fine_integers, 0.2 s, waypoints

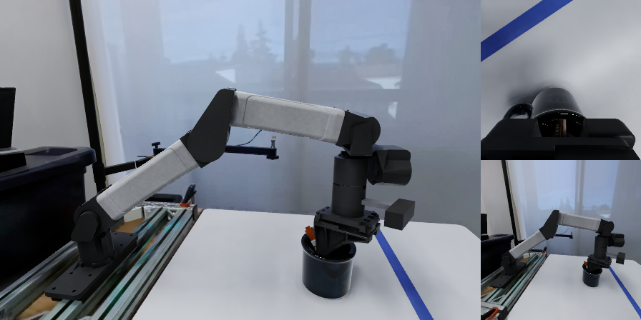R 450 70 75, 0 -13 -99, -53 -84 11, 14. Camera 375 -425 403, -17 95 -28, 99 17 -2
45006,7012,7504,28977,-8271,524,1445

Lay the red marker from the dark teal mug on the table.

44512,7572,11012,28840,-8435,1646,811
